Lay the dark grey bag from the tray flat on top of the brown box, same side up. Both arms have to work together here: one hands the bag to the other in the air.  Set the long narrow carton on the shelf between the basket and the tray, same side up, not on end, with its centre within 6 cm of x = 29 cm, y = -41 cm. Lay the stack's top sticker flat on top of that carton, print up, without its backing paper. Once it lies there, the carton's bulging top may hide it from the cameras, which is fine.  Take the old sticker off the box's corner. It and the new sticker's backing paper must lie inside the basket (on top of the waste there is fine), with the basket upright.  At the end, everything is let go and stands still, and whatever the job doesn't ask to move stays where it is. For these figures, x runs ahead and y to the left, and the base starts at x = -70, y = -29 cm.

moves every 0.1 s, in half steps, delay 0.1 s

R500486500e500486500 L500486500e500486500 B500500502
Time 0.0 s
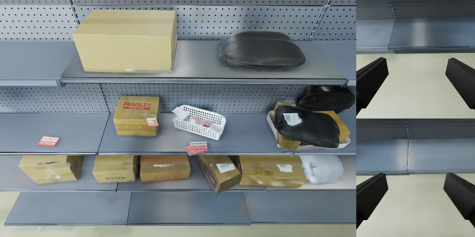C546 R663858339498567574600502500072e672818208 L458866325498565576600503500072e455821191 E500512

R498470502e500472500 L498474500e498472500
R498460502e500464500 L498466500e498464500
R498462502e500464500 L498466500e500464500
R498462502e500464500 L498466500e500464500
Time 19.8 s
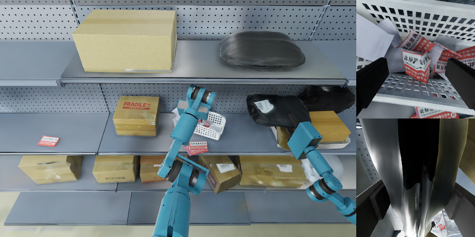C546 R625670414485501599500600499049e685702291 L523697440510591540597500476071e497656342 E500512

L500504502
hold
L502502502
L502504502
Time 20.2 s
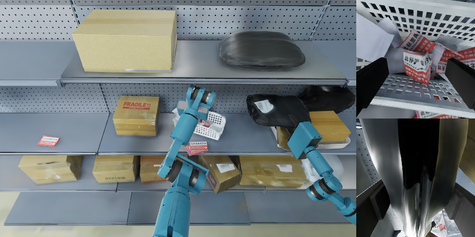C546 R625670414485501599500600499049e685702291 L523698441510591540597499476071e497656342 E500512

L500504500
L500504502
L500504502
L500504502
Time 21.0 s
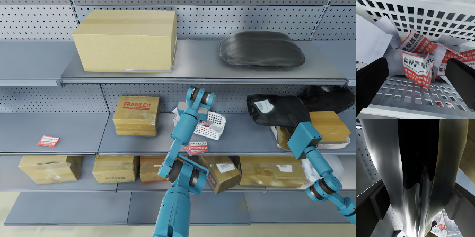C546 R625670414485501599500600499049e685702291 L523700442511591540597499476071e497656342 E500512

L502504502
L500504502
L500504502
L500504502
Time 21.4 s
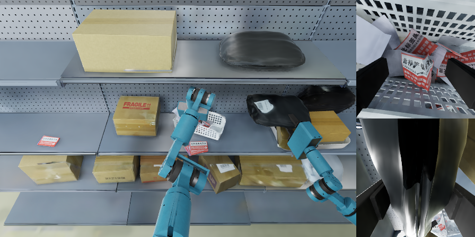C546 R625670414485501599500600499049e685702291 L524701442511591540597499476071e498656342 E500512

L500504502
L502504502
L502504500
L500502500
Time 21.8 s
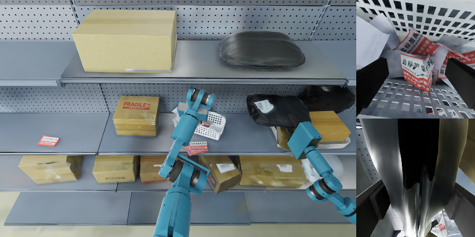C546 R625670414485501599500600499049e685702291 L524702442511591540597499476071e498656342 E500512

L500504502500500502500
L500504502
L502504502
L500504502
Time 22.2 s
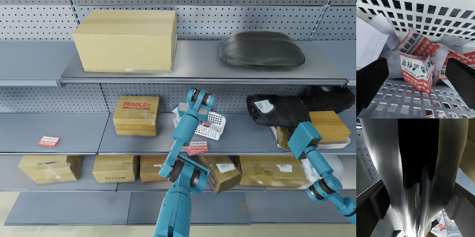C546 R625670414485501599500600499049e685702291 L524703443510591540597500476071e498656342 E500512

L500504502
L500504502
L500504502
L502504502
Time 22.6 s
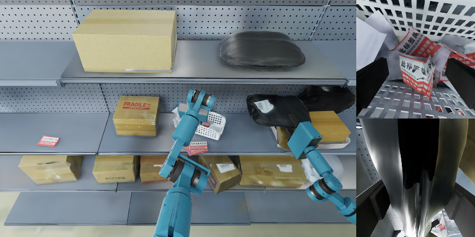C546 R625670414485501599500600499049e685702291 L524704443510591540597500476071e499656342 E500512

hold
L500502500
L500504502
L500504502
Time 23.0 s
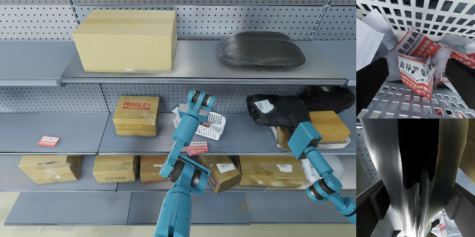C546 R625670414485501599500600499049e685702291 L524705443510591540597500476071e499656342 E500512

L500504502
L500504502
L500504502
L502504502
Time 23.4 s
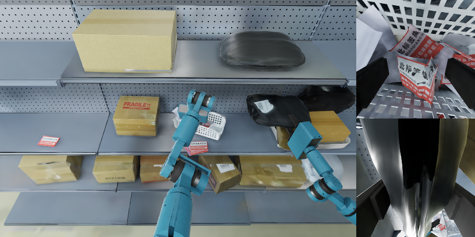C546 R625670414485501599500600499049e685702291 L524706443510591539597500476071e499656342 E500512

L500504502
L500504500
L500504500
L500504502
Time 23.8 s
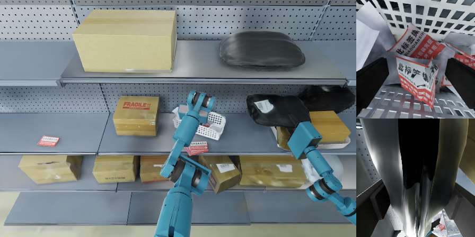C546 R625670414485501599500600499049e685702291 L524707444510591539597500476071e499656342 E500512

L500502502
L500504502
L500504502
L502504502
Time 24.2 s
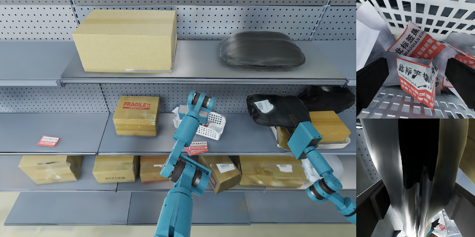C546 R625670414485501599500600499049e685702291 L524708444510591539597500476071e500655342 E500512

L502504502
L500504502
hold
L500504500
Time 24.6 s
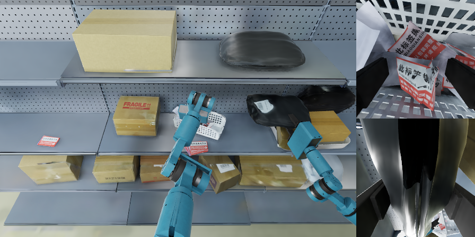C546 R625670414485501599500600499049e685702291 L524708445510591540597500476071e500655342 E500512

L500504502
L500504502
L500504502
L502504502
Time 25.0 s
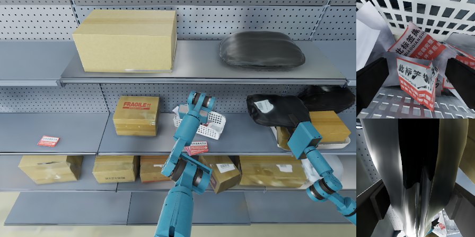C546 R625670414485501599500600499049e685702291 L524708446510591540597500476071e500654342 E500512

L500500500
L500500500
hold
L500498500
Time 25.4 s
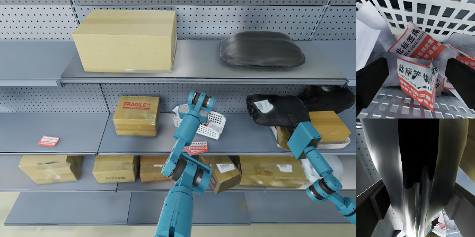C546 R625670414485501599500600499049e685702291 L524709446510591541597500476071e500653342 E500512

L500496498
hold
hold
hold
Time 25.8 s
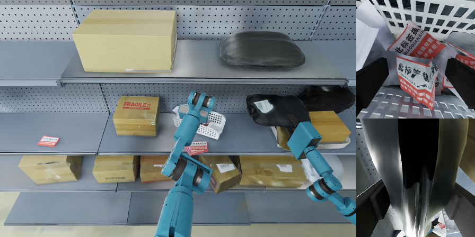C546 R625670414485501599500600499049e685702291 L525709445510591540597500476071e501654342 E500512

hold
L500500500500500500489
L500500500500500500489
L500498500500500500495
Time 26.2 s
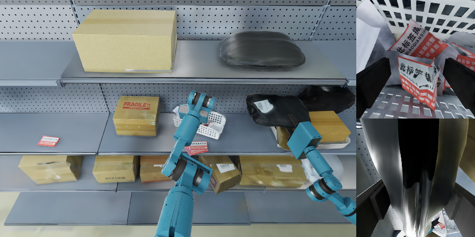C546 R625670414485501599500600499049e685702291 L525709445510591540597500476064e501654342 E500512

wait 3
L500502500
L500504502
hold
L500502500
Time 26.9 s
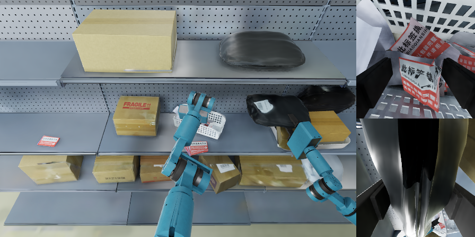C546 R625670414485501599500600499049e685702291 L524709446510591540597500476061e501654342 E500512

L500504500
hold
hold
hold
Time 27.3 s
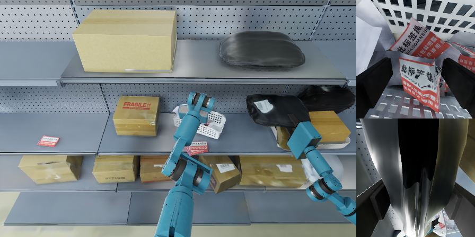C546 R625670414485501599500600499049e685702291 L524709446510591540597500476061e501653342 E500512

L500498500
L500496500
L500494498
L502496498
hold
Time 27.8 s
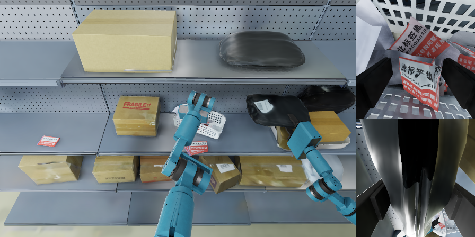C546 R625670414485501599500600499049e685702291 L525709446510591540597500476061e501653342 E500512

hold
hold
L500500500500500500495
L500500500500500500495
L500498500500500500494
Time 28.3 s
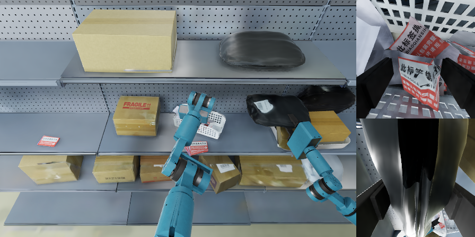C546 R625670414485501599500600499049e685702291 L525709446510591540597500476058e501654342 E500512

L498498500500500500494
L500500500500500500494
L500500500500500500494
L500498500500500500494
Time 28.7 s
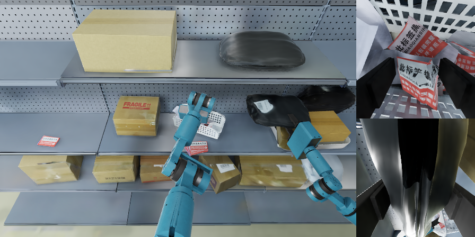C546 R625670414485501599500600499049e685702291 L525709446510591540597500476053e501654342 E500512

L500498500500500500494
L500500500500500500507
hold
hold
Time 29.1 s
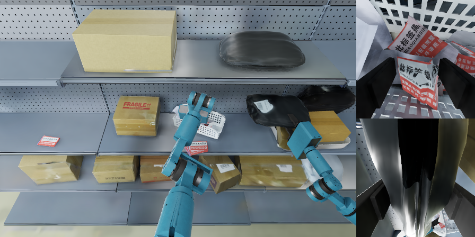C546 R625670414485501599500600499049e685702291 L525709446510591540597500476053e501653342 E500512

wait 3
L500492500
L500484500
L500482500
L500484500
L500490502
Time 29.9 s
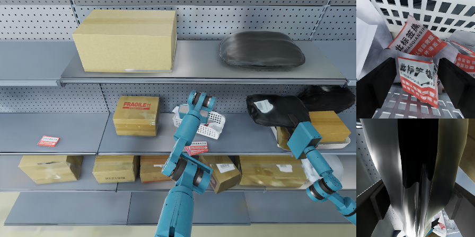C546 R625670414485501599500600499049e685702291 L525708445510591539597500476051e501653342 E500512

L500496502
L500498500500500500507
hold
hold
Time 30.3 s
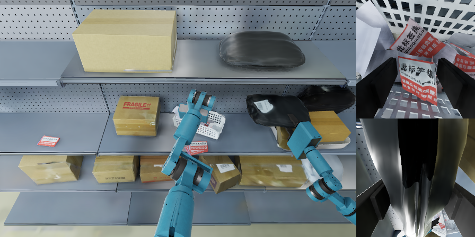C546 R625670414485501599500600499049e685702291 L524707445510591539597500476049e501652343 E500512

hold
L502484502
L505472505
L519460504
L532454500
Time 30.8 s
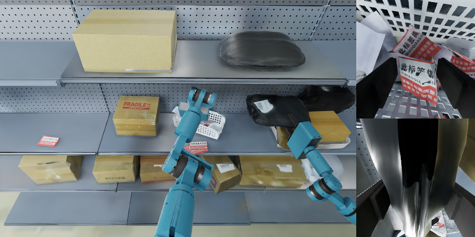C546 R625670414485501599500600499049e685702291 L525704446510591539597500476049e502649343 E500512

L553470489
L566488480
L558506479
L546516482
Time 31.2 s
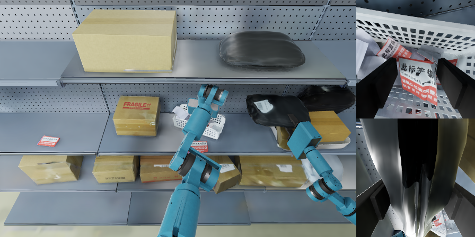C546 R625670414485501599500600499049e685702291 L536698443510591540597500476049e507647343 E500512

L525524491
L512528497
L504520498
L500510498
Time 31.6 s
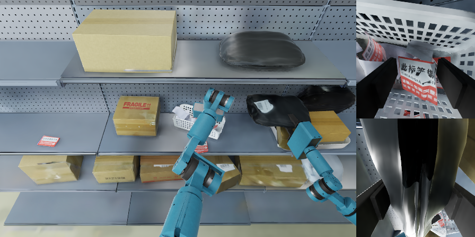C546 R625670414485501599500600499049e685702291 L541703442510591540597500476049e510651342 E500512

Le488500503
Le488498503
L496498502500500500507
hold
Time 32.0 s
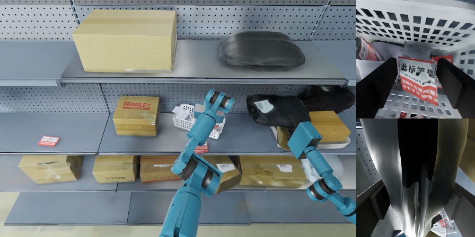C546 R625670414485501599500600499049e685702291 L542703441510591540597500475049e509651342 E500512

hold
hold
hold
L500500500500500500514
L500500500500500500511
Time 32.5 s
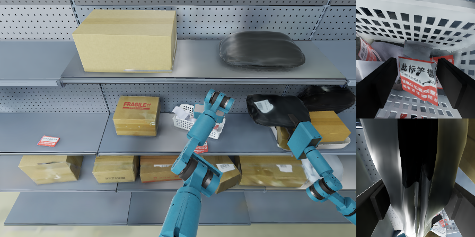C546 R625670414485501599500600499049e685702291 L542704441510591540597499476052e509651342 E500512

hold
hold
hold
hold
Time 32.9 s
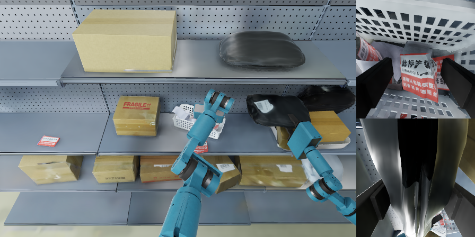C546 R625670414485501599500600499049e685702291 L542704441510591540597499476060e508652342 E500512

hold
L500484498504500500500
L500470496508500499500
L495444493516500496500
L495418489522502495500
L503414477528506501512
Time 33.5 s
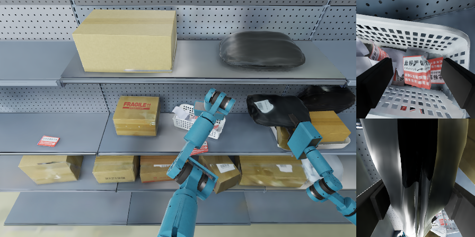C546 R625670414485501599500600499049e685702291 L543696441512588546597500475060e505657342 E500512

L514416468535512506512
L538444449543524521505
L556462435551532536500
L569476421554538542500
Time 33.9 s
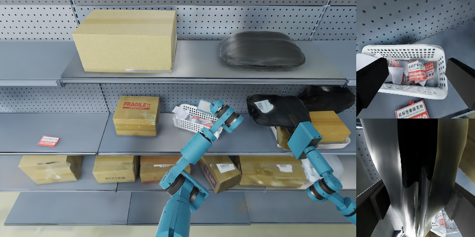C546 R625670414485501599500600499049e685702291 L547677432512570570592519466071e498672338 E500512

L573476418556540543500
L572478416556540545500
L572476416556540545500e479566460
L577478420554538546500e489566457
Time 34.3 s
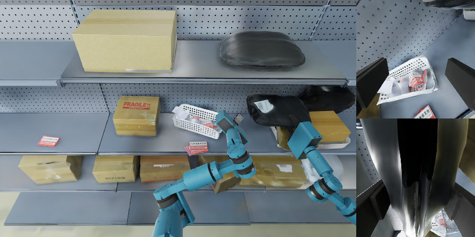C546 R625670414485501599500600499049e685702291 L562670415516539590566563460071e492686331 E500512

L579482422554536546500
L595490438553530552500
L609500452550522558500e556550461
L608504477541512551500e581550456
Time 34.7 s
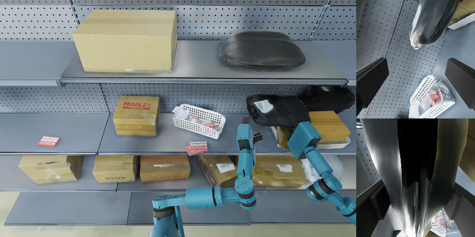C546 R625670414485501599500600499049e685702291 L581666400530510595527595482071e492695325 E500512

L595512499529504541500
L566504528517502524500
L543500551507502509500e545502488
L525498559e544510482
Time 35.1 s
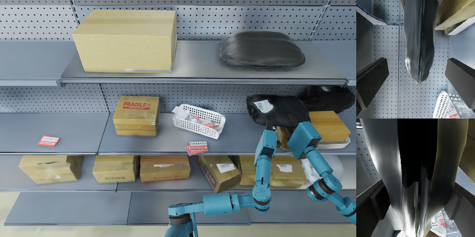C546 R625670414485501599500600499049e685702291 L599668402533499594501600500071e505699321 E500512

L521504556
L513498537
L504494518e526512481
L501498506500500500460e521518477
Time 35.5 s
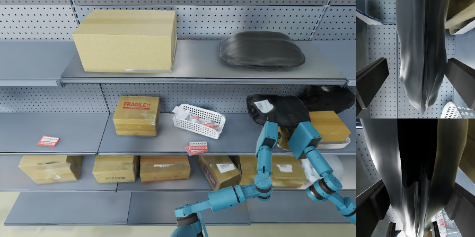C546 R625670414485501599499600499049e685702291 L602668412533499594500600501071e511699320 E500512

L500504500498498498460
L502500500500500500460
L500498500500500500460
L500498500500500500460
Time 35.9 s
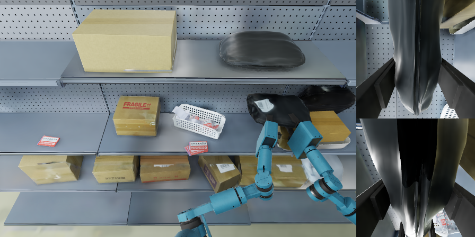C546 R625669414485500599499600499049e685702291 L603669412533500595500600500044e513702317 E500512

L500498500500500500460
L498498500500500500460
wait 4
R500498500500498500525
R500498500500498500525
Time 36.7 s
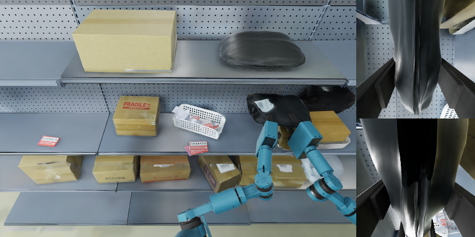C546 R625669414485500599500600500051e685702291 L602669412533500595500600500044e513702317 E500512

R500500500500500502519
hold
hold
hold
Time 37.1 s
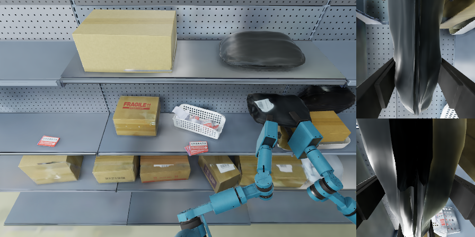C546 R625669414485500599500600500072e686703291 L603669412533500594500600500044e513701317 E500512

hold
R502498486
R505498471
R509500442 L486500502
R512500418 L472500501e492520481
R508518414500506500500 L438500506e467530478
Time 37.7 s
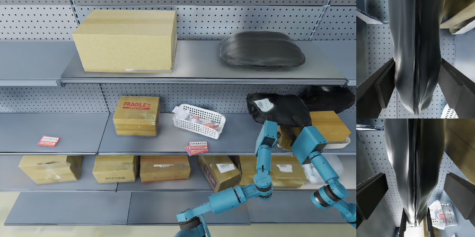C546 R626668405485500599500600500072e686706286 L601668413533500594500600500044e511702317 E500512

R500532417500514500500 L410504507
R478568436498530500500 L386502508
R458594453500542502500e394520455 L372500510
R451598462500542500500e396498473 L366500511e391514482
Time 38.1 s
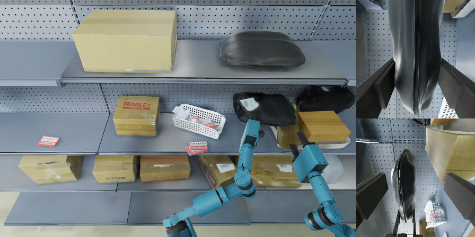C546 R626679390503500600500600500072e678714275 L582668414533500594500600500044e497707314 E500512

R458588469500540498500 L366500511e388508476
R474562499500526500500 L366502509
R489538526500512500500 L366502509
R504518534e501472538 L364500511
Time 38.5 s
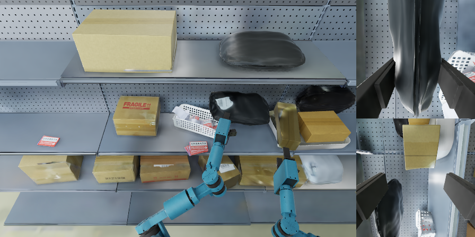C546 R619696387526500596500600500072e661712273 L554669416533500594500600500044e473707310 E500512

R505506528e517476540 L364500511
R504496516 L364500511
R502498504 L366502509502500502490
L364500509
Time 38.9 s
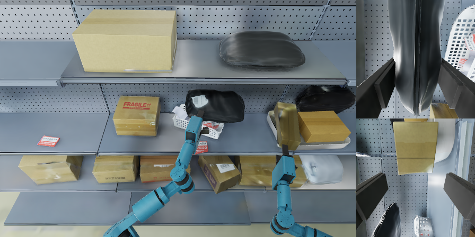C546 R620697391528500596500600500072e662709278 L526668418534499594501600501044e448701303 E500512

Re512488519 L364502511e399448448
Re515486522 L364500511e409448447
R500494502 L364502509
L364502509
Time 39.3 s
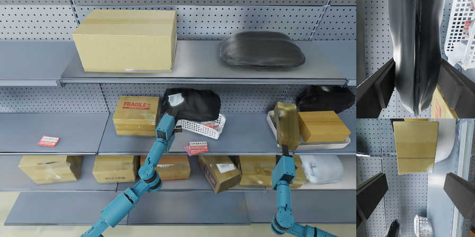C546 R620697392528500596500600500072e663707281 L498667420534498594500600502044e428693292 E500512

L364502509
Re515484522 L364500509
Re515484524 L364500509
R500496502 L364500511
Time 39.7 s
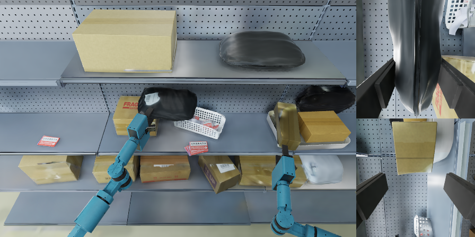C546 R620698391528500596499600500072e664706282 L474668421534498594500600502044e419687282 E500512

L366500511
L376498509
Re513484521 L386498508
Re513484521 L418510506e500498502
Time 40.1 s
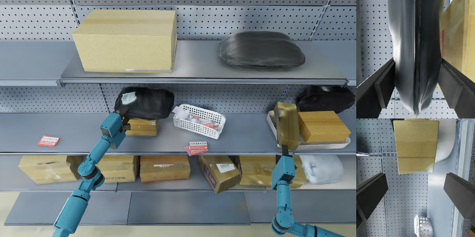C546 R620698392528500596499600500072e665706283 L444669424534499594500600501044e414681277 E500512

R500496502 L446520503e508512503
L474528501
L490536501
L498532500
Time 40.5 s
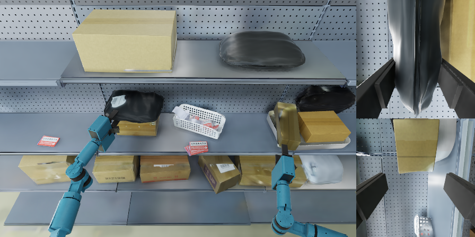C546 R620697392528500596500600500072e666704285 L433675424533500594499600501044e414682277 E500512

Re510484519 L500520500
Re510486517 L500508500
R500496500
hold
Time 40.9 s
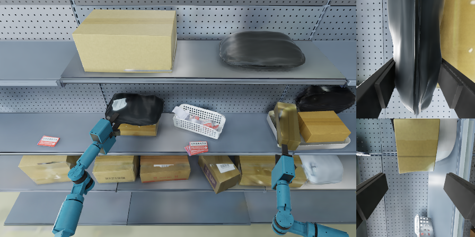C546 R620697392528499596500600501072e667702287 L433679424533500594499600500044e416685277 E500512

hold
hold
hold
hold
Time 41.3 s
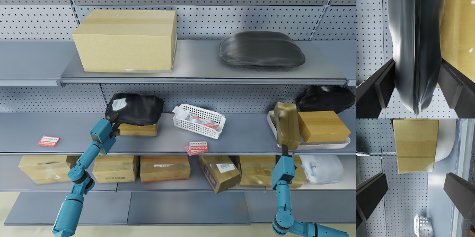C546 R620697392528500596500600500072e667703287 L433678424533500594499600500044e416685277 E500512

hold
hold
R508498513 L500498500502500500529
R513500525498498498500 L500498500502500500529
